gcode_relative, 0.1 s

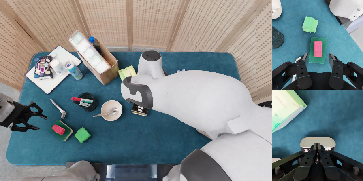R 415 -44 78, -15 3 -99, -21 -98 0, 1. L 238 442 153, -21 -41 -89, -89 45 1, 46. Camera 151 -4 855, 36 0 -93, 4 -100 2

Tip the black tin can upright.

T1 G91 G1 X0.0 Y0.0 Z0.0 A0.0 B0.0 C0.0 S0.3
